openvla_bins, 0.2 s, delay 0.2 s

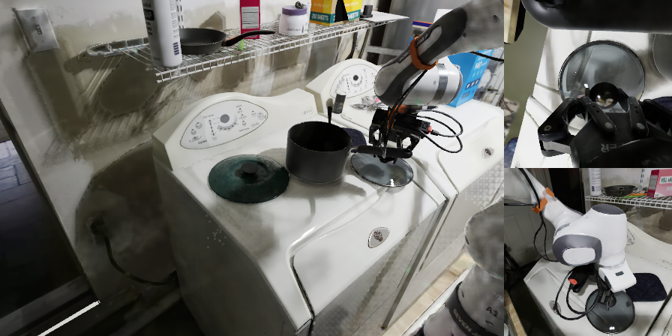R 412 -34 948, -3 79 61, -86 -33 39, 55. Camera 567, 1 -81 -58

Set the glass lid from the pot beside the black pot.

128 128 128 128 128 128 218
